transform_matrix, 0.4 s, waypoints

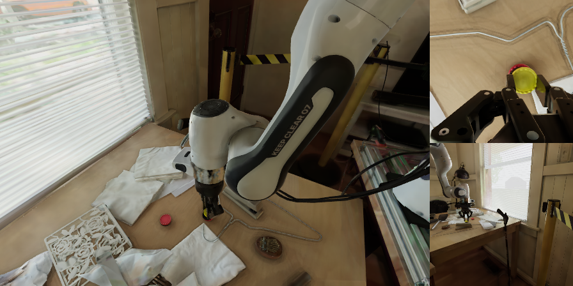R 559 146 34, -1 0 -100, -62 79 0, 30. Camera 471 481 580, 18 -75 -64, -97 -26 4
matrix: -0.785 -0.619 -0.006 0.559 -0.619 0.785 0.002 0.146 0.003 0.005 -1.000 0.034; gripper: 0.030

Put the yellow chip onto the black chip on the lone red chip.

matrix: -0.791 -0.612 0.004 0.562 -0.612 0.791 0.001 0.148 -0.004 -0.001 -1.000 0.029; gripper: 0.000
